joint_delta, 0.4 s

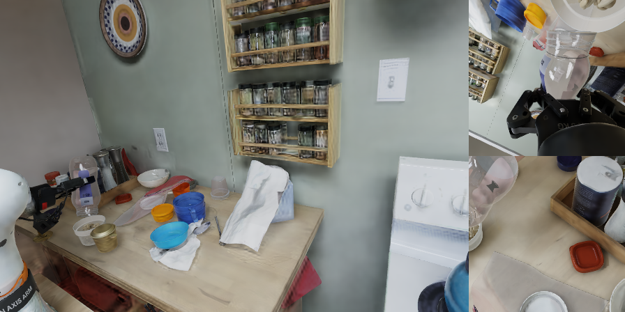R joints 23 6 47 -165 -103 92 141, 349 222 177, 99 -13 -8, 8 88 -46, 72. Camera -97 -643 516, 80 50 -34, 50 -86 -10

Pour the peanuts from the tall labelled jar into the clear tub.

R481486490499463532299478
